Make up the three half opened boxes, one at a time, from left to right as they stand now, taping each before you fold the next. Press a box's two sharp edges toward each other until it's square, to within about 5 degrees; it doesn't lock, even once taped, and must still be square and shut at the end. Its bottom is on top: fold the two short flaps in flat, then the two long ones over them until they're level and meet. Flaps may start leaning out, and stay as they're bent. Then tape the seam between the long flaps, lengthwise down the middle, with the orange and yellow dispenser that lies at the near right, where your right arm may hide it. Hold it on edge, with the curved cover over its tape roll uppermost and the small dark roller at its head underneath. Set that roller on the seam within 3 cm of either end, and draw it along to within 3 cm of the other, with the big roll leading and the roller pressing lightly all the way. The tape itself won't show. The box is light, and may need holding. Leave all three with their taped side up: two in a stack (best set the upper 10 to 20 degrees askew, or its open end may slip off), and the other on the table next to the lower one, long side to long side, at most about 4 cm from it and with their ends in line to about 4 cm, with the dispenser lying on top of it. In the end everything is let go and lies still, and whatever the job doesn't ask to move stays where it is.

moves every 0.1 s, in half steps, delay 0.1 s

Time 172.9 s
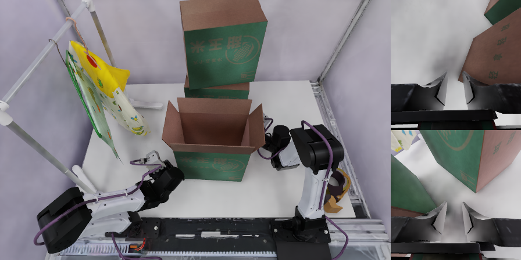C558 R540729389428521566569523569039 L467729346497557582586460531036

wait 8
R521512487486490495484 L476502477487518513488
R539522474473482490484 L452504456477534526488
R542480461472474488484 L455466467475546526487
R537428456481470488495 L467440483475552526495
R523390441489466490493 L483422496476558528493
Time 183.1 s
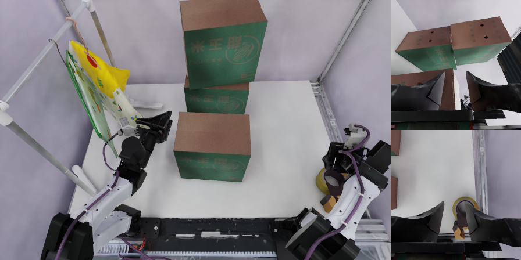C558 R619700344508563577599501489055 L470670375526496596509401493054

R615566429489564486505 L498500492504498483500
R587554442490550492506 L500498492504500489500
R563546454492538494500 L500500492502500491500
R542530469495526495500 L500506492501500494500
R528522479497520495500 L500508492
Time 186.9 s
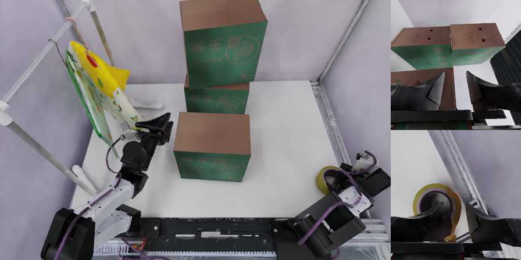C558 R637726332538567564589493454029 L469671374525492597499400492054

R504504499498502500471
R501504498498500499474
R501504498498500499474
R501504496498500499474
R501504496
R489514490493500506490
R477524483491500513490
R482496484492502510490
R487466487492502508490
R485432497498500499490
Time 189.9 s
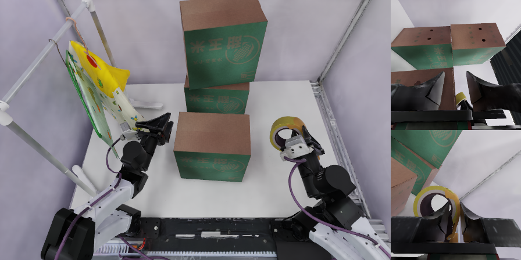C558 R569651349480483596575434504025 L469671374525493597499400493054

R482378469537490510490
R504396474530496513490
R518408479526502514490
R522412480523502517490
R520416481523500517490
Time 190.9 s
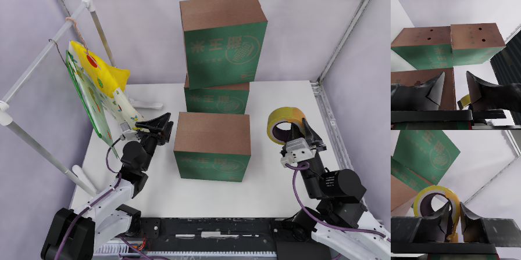C558 R567636345478467592578438497025 L469671374525493597499400493054

hold
R498508500
R496510501
R497510503
R497510503
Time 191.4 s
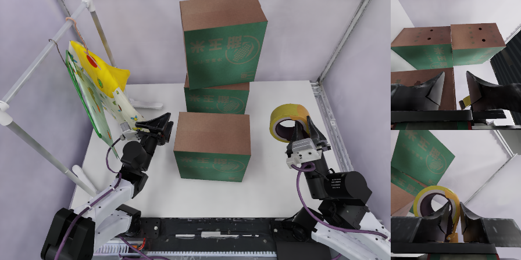C558 R568634344478465591579439495025 L469671374525493597499400493054

R499510502
R499510502
R499510502
R499510502
R499508502
R499508502
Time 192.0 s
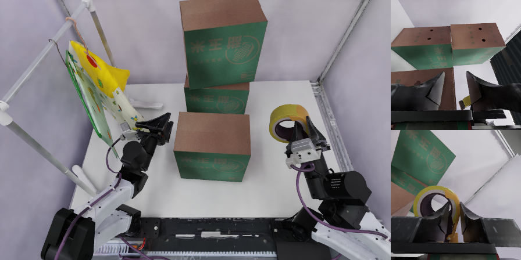C558 R567635345478466591578438496025 L469671374525493597499400493054

R500506502
R500504502
hold
hold
hold
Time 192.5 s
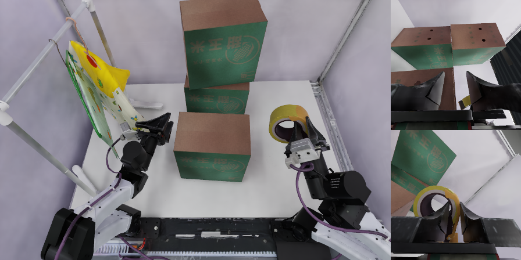C558 R567635345478467592578438496025 L469671374525493597499400493054

hold
R464476504515490492490
R428452509532482486490
R395446515538476479490
R375448518541474474490
R375452511541474476490
R384450503545476481490
R393460501542480486490
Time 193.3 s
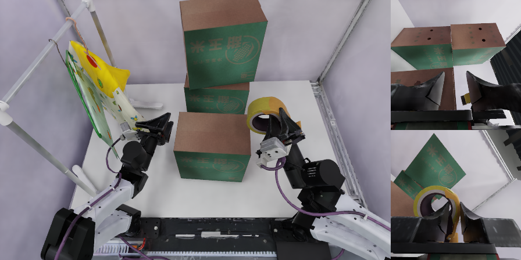C558 R545633352459461582566425497025 L469671374525493597499400493054

R398474502536482489490
R413488498530486495490
R425498495523490501490
R434508491516492500490
R438516488512492499490
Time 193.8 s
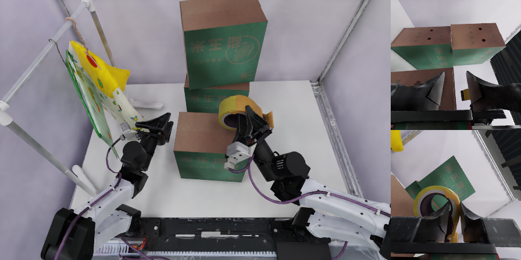C558 R527637355448458575559419496025 L469671374525493597499400493054

R465506490511496502490
R487494491509500504490
R506482490510502508490
R510476489508502508490
R508482490508502506490
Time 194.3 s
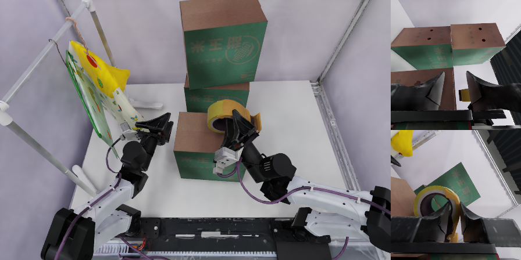C558 R520640354444458572557418496025 L469671374525493597499400493054

R506486492505502505490
R506488492505502505490
R505494497
hold
hold
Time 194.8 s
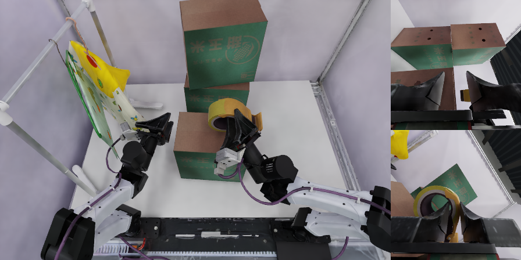C558 R520638353446454571560420493025 L469671374525493597499400493054

R498504500
R496504501
R496504501
R496504501
R496504501
R496504501
R496504501
R498504500
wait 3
R499524504488500495490 L505512505504494499500
R500546508477502491490 L511524512506490499500
R500560510475502490490 L514534515510484498500
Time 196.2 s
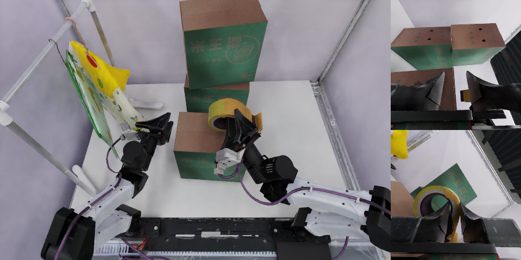C558 R520639353446456572559419494025 L470672375524492597499400492054

R502562510477502491490 L511536512516482496500
R504556507482502494490 L504536509518478498500
R504550507486502495490 L499516506525476494500
R504546507487502497490 L498492500523480494500
R504544507486502495490 L498480490521486495500
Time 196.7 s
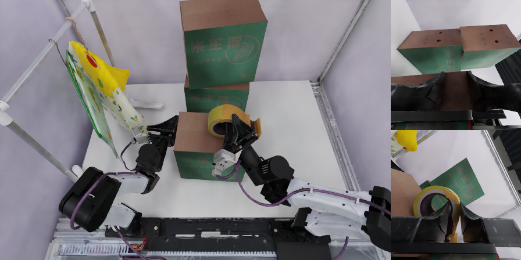C558 R520646354445464575555416500025 L475683380516492598501400491055

R478540503487496497490 L496474484516492496500
R455536500487492497490 L498480484512496497500
R432534500488490501490 L499494488
R414530502486488503490 L502502489
R400526503485488506490 L504506489
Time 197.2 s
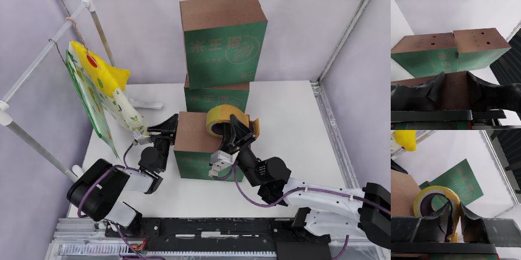C558 R517646354446462575554416497025 L475680380510484598499401484055

R400524503486488510490 L507506488
R402520503486488511490 L509504487
R406518502487488513490 L509504487
R408516501487488513490 L511504487501506504500
R406514502487488513490 L513504487500506502500
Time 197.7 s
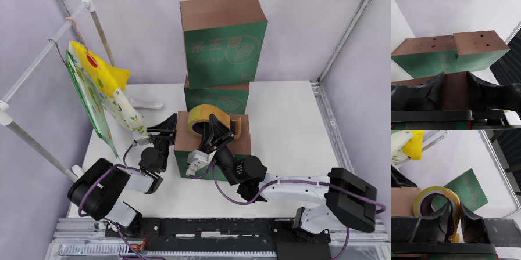C558 R502647355446461574555417497026 L474680380508484598499401484055

R406516502486490511490 L513504487500506502500
R406516502488490509490 L513504487500508502500
R406518502488490509490 L513506487500508502500
R406520502487490507490 L514506489500508502500
R406520504487490507490 L512504491499508502500
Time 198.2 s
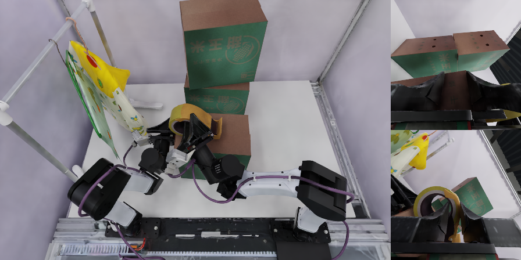C558 R485646356447459574558419497026 L474680379507483598500401483055

R404522502489490505490 L511504495499506502500
R404522502488490503490 L510504498499506502500
R404524502488490503490 L510504498498506500500
R404526502488490501490 L508504498
R402528503487492499490 L506506499
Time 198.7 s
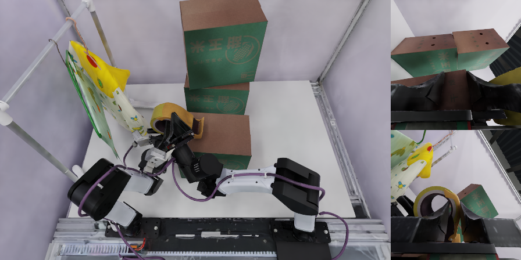C558 R473646357447457573561421497026 L474680379509483598499402483055

R424528502489492498490 L502504500
R447530500489492496490 L500504500
R473518500491492498490 L496504501
R482506500492494500490 L494504501
R485494499492494502490 L492504502
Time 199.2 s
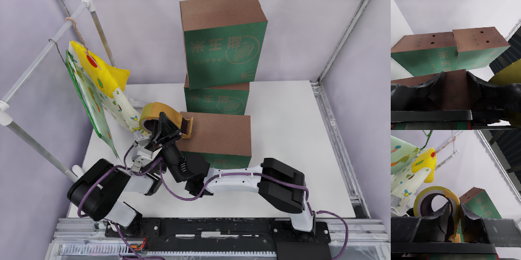C558 R465645358448457573562421497026 L475680378511483598499401483055

R488484501494494501490 L490504502
R490470500495496503490 L490504502
R492458500495496503490 L490504502
R494450501497496505490 L489504505
R500442500498498507490 L483502508498492500500
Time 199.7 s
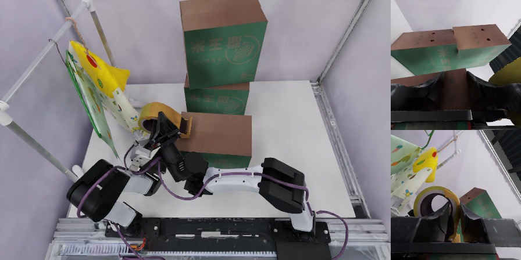C558 R464646358447459574560420499026 L476680377514483598499401483055

R504438499500498508490 L481500509500490500500
R508434498500498508490 L481500509500490500500
R510436498500498510490 L475500508500492500500
R512440497500498510490 L471500509500492500500
R516438496501498512490 L471500507500494500500
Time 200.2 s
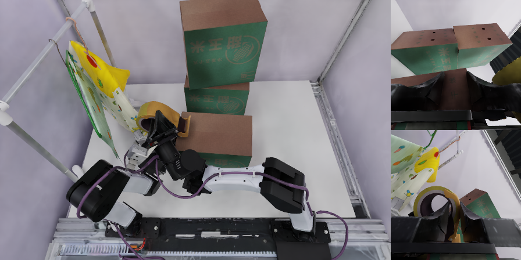C558 R462645359446462575558418500026 L476681377514484598499401484055

R516438496503498514490 L476494504
R518436496503498514490 L486490501
R518434496504498516490 L492490500
R518438496503498514490 L492490502
R516446496503498512490 L492490502503496497500
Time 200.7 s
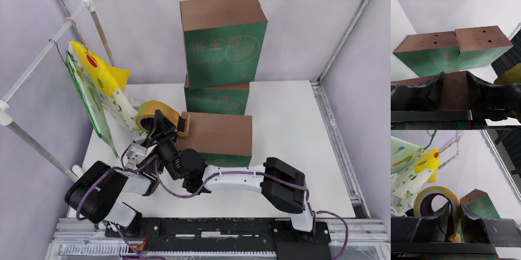C558 R462643358446461574559419500026 L474682378514485598501401485055

R512466497502498508490 L490490502503496497500
R502494500 L490490502503496497500
R492516502 L492490502503496497500
R488524503499500494490 L494490501
R488524503499500494490 L496490499
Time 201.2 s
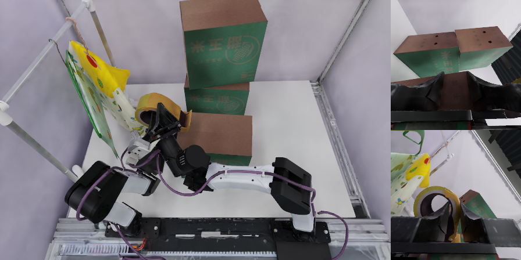C558 R465634358449456574564424499026 L473682378513485598501401485055

R488522503 L496492499
R490522502 L496492499
R490522502 L498494500
R490522502
R490520502
R492516502
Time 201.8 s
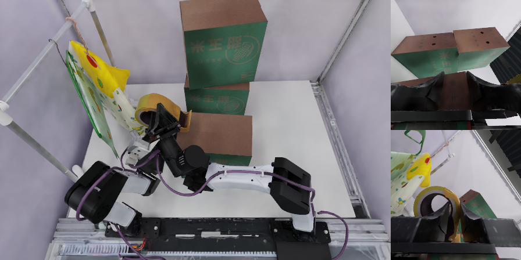C558 R465635358448457574564423500026 L473680378512483598500401483055

R496508501
hold
hold
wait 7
R513508520475494491490 L484538502484496512500
R522516542453490483490 L468574504470492522500
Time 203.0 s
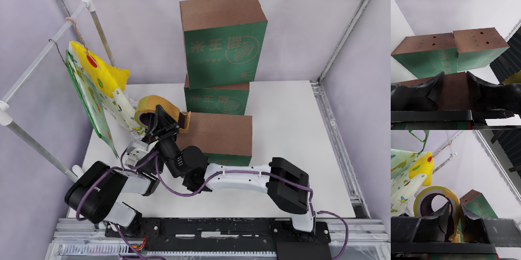C558 R464638358447459574562422501026 L473680378512483598500401483055

R549504552437488484490 L454590488459486534500
R584474558433492493490 L448594471453482546500
R608456555430496507490 L451592450451482555500
R612456545429498511490 L449598442449482562500
R613478535423498514490 L448622430441484570506
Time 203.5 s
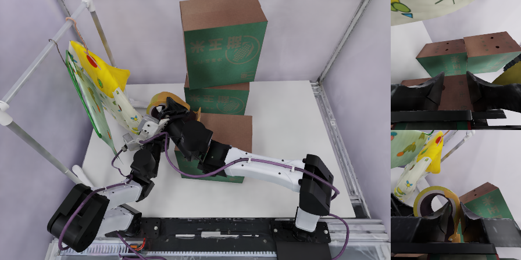C558 R473639368441490580554422530025 L465686374504499600514401498055

R616502530420500511490 L448640422436488577506
R619520523416502512490 L445648408433494582507
R624526518414506512490 L441648401436496583500
R624524510417508516490 L444644394438502585505
R622522502420510517490 L445638390442506584500
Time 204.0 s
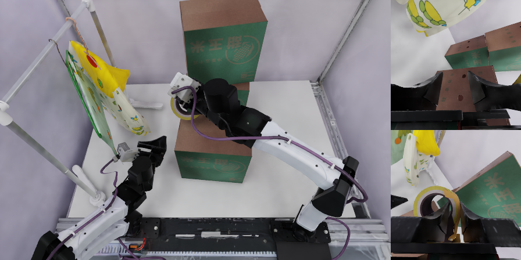C558 R493638378442523578559446560025 L458697361497521598544412520063

R614528504424514518490 L452624392450510582505
R607536507428516517490 L457612395455514581500
R590550516436518515490 L475590405467520576505
R573570524441516510490 L488570414478524571500
R550570519452514505490 L518544430493532565505
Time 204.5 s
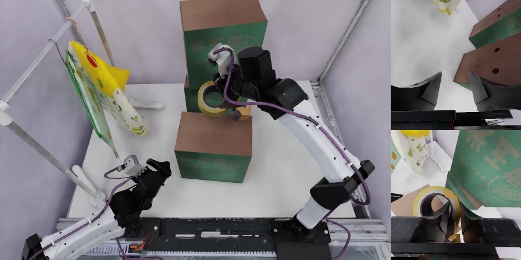C558 R515641383445546569569478569025 L458714343500542591577442527069

R535552516464512504490 L544526442503536563500
R518522506481508505490 L572514458516536560506
R509498502491506506490 L596506471528534555500
R507488502497506505490 L615500489539524542506
R507486502499506504490 L630492504546518528500
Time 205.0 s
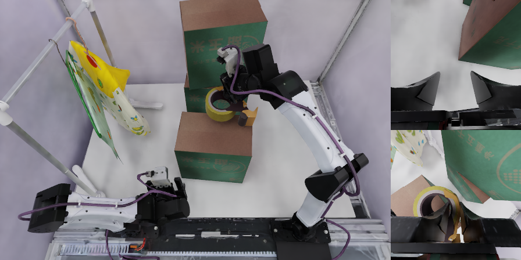C558 R520651385447559561571492570025 L474724329510545589599485496077

R507488504499508504490 L640490516547508516500
R508494506499508502490 L643490521547504509500
R508494506500508502490 L631492522543500506500
R508496506 L614496520539498507500
R506500507 L580492516530498505500
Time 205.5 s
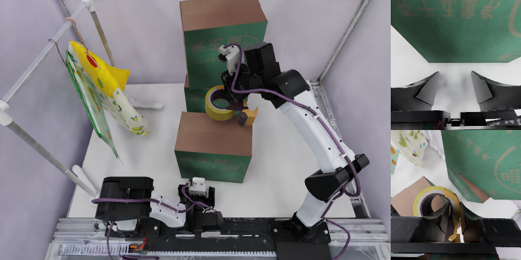C558 R520649384446558562572493569025 L498730331511530595599498489079

R505502505 L556490511526498506500
R505500505 L527484508520498506500
R503500503 L510482506516498506500
L501482504514498507500
L497484503512498507500
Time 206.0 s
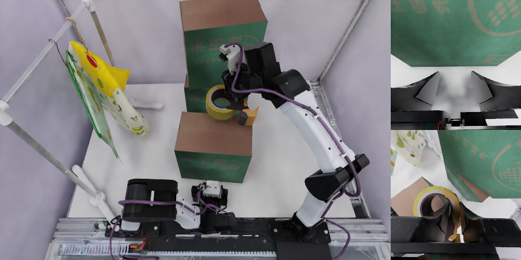C558 R521649385448558563574493567025 L507731332511522597599498489079

L494486501510498508500
L490488502510496508500
L492490500508498508500
L494494499506498507500
L494498499504500507500
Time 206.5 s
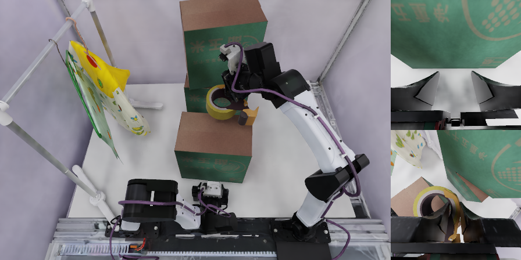C558 R521649385448558563574493567025 L507729333510518598599499490079

L494502501
L496504501
hold
hold
hold
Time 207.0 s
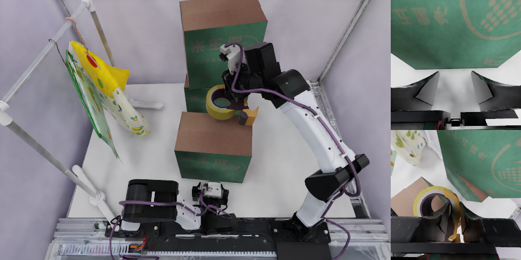C558 R521649385448558563574493567025 L507729333510517598599503490079

hold
L501502514
L503502528
L503504540
L509502547
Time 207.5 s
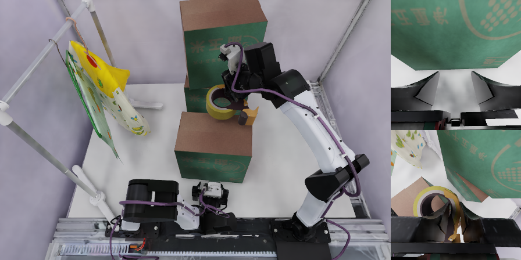C558 R521649385448558563574493567025 L506729334510516598599503490079

L515500548495504495500
L521498546495508495500
L521500546495510495500
L520502549495510495500
L519502547495510495500
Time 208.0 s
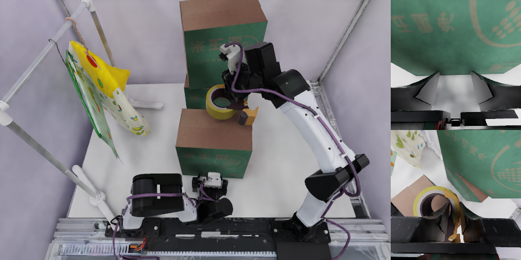C558 R521649385448557563574493567025 L506729343507516598600504492079

L521498546497510495500
L521498546497510495500
L524498548497512497500
L523498546497512495500
L527492543497512495500
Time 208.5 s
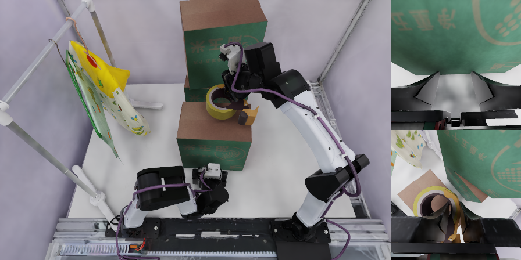C558 R521649385448557563574493567025 L506730352507517598600505492079

L531490536498512492500
L533488525498512490500
L530490524498510490500
L528492522498510490500
L529492526498510490500
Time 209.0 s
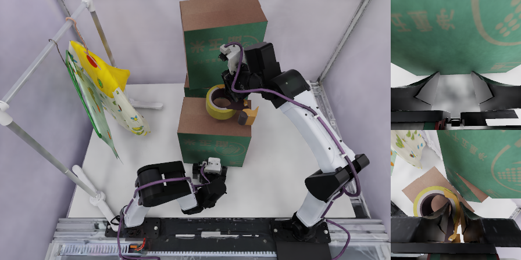C558 R521649385448558563574493567025 L507730356508518598599505491079

L527492528498510490500
L527494526498510492500
L525492521500508492500
L526492514500508492500
L525492510500508492500
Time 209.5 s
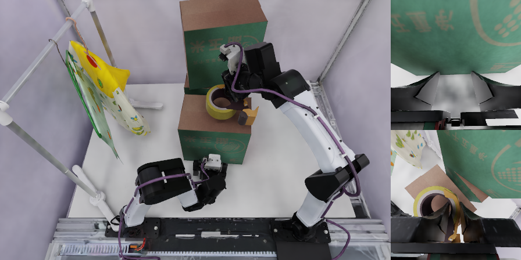C558 R521649385448558563574493567025 L507730359509518598599506490079

L525490510500508490500
L525490510500508490500
L525490510500508490500
L523490509500508490500
L515494505498506492500
